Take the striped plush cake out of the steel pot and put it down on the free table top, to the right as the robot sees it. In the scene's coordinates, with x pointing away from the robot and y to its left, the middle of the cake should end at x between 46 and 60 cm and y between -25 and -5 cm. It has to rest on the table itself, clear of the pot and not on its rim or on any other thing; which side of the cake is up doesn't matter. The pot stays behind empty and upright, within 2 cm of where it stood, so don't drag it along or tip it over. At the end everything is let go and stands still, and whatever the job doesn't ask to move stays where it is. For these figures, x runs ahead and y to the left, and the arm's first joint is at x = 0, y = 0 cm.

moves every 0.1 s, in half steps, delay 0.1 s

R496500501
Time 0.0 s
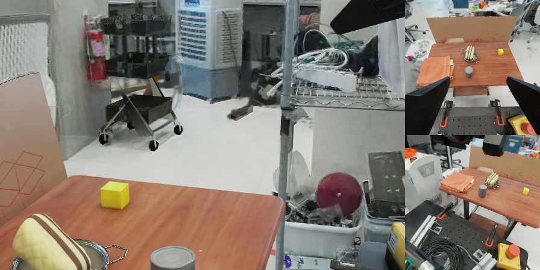C518 R530513366426563525531499595087

R480502508500502500500
R460504516498504498500
R440508522498508498500
R423516526498510498500
R407524531498510498500
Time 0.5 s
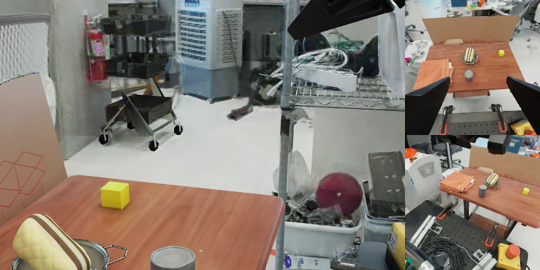C518 R520515369428564526534499594087

R397536533497510497500
R388548533497512497500
R384560532498514498500
R383572528499514496500
R388584525499512496500
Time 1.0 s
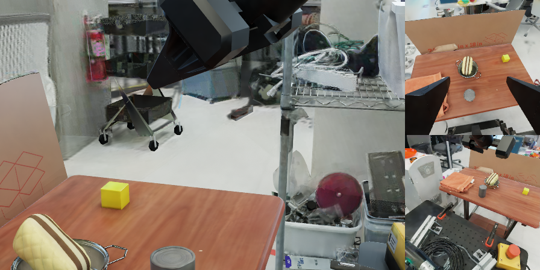C518 R494528376433567532543499590087

R397592520498512498500
R408592517500512498500
R420590511500512498500
R435584508500510500500
R449574507500508500500
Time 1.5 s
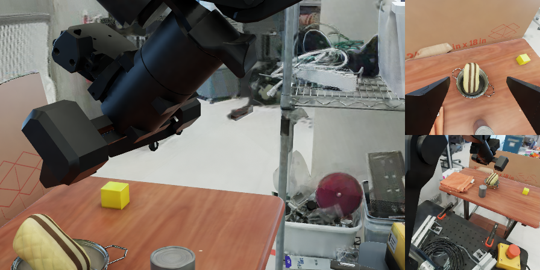C518 R471552380439569538552498586087

R464556504
R479532504
R491512502
hold
hold
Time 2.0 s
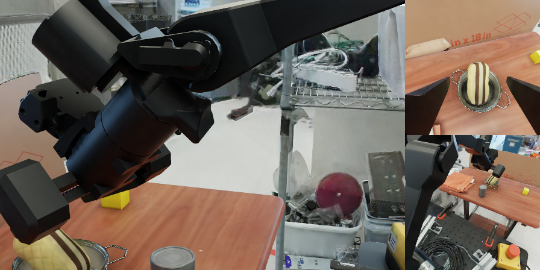C518 R464562381440569540554498584087

hold
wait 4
R497510505500502500500
R494520509
R492528510500502500500
R491528512500502502500
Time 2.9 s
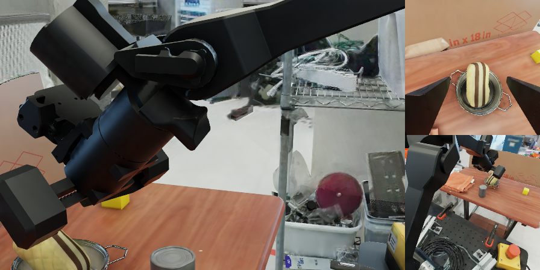C518 R464565382441569541555498584087

R492518507
R491520504500502500483
R490524506498502500483
R488526508500500500495
R490520506500500500506
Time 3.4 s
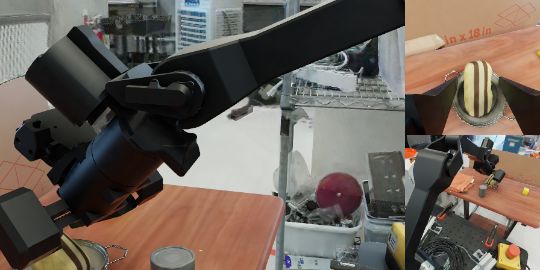C518 R462571384441569541556498583067

R495512503500500500460
R500502502500500500460
R500502500500500500471
R500500500500500500492
hold
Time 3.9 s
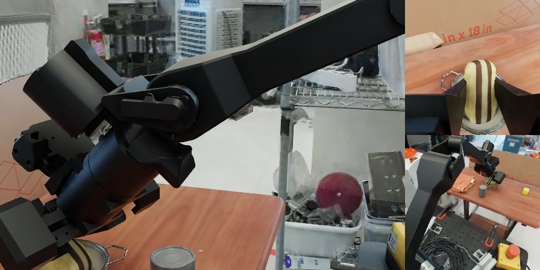C518 R461573384441569541556499583031

hold
hold
R500484502500500500505
R500468500
R502446500
R502430500498500498500
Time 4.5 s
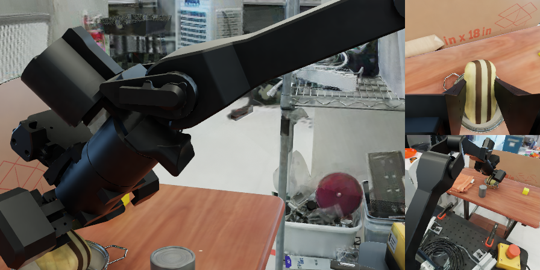C518 R461569384441570541556499583031

R518436512493500492500
R534444522490500490500
R545456530490498490500
R548458533492496492500
R527476516495496497500
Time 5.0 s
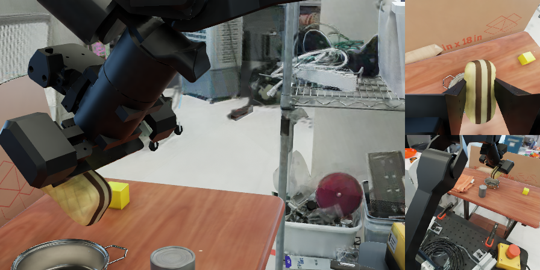C518 R467555389446576536556500583031

R509490506
hold
hold
hold
hold
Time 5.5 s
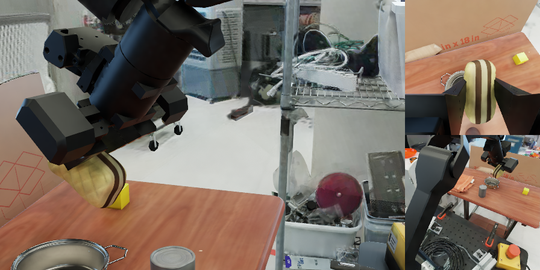C518 R469552391446577534555501584031

hold
R517518516497502493500
R559558556491502476500
R612600594481500457500
R647616606470500448500
R645598585467502456500
R602564547473500472500
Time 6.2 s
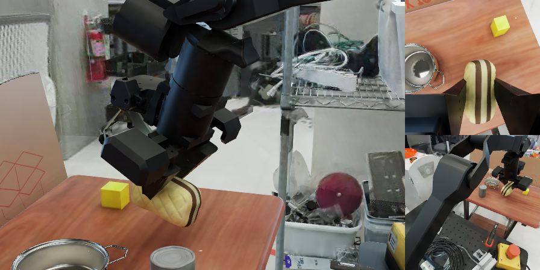C518 R493570409470593522556498583031

R544524516488500489500
R507506497
R497498497
hold
hold
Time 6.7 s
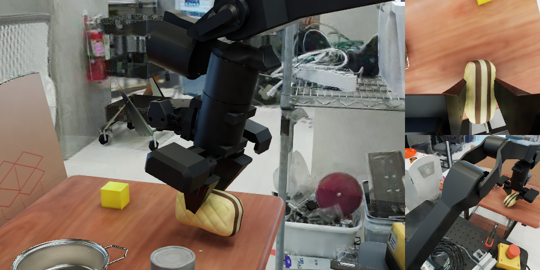C518 R501575412478596514556501583031

hold
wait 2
R502508500
R500514500
R500518500
R500514500
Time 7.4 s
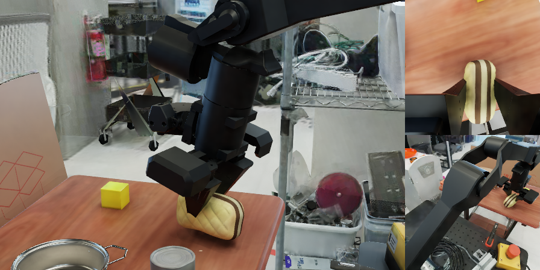C518 R502577412478597514556501583031

R502510500500500500540
R500500502502498500540
R500496500502498500540
R500492498500500500521
R502470498500500500506
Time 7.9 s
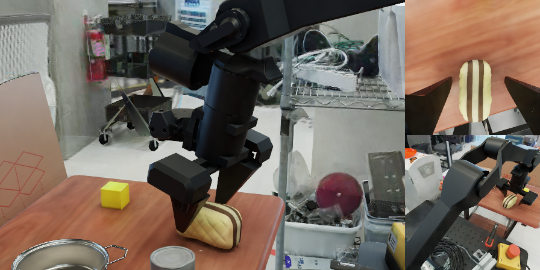C518 R502578412478596514556501583083

R505448497
R507430495503500505500
R508422493505500507500
R508432493507500508500
R507442495505500507500
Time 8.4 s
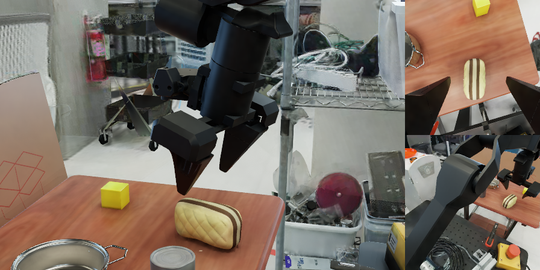C518 R503564411475595516556501583086

R502470498
R500490498
hold
hold
hold
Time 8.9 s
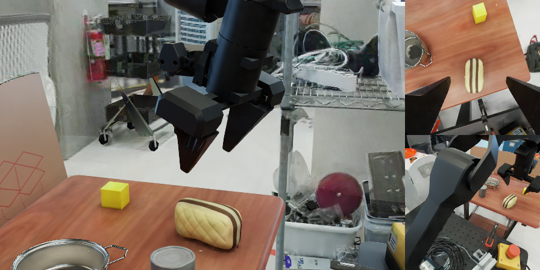C518 R504559411473595518556501583086

hold
hold
hold
hold
hold
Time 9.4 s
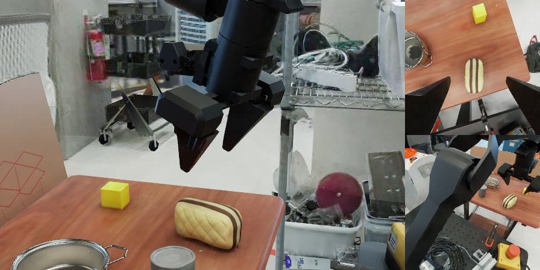C518 R504558411473595518556501583086

hold
hold
hold
hold
hold
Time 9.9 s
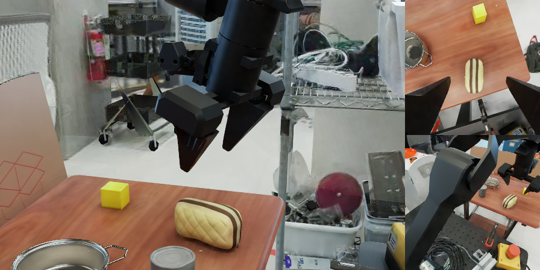C518 R504558411473595518556501583086

hold
hold
hold
hold
hold
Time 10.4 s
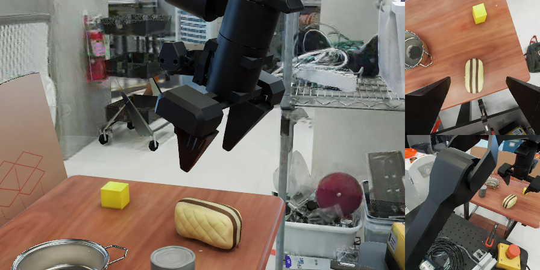C518 R504558411473595518556501583086

done
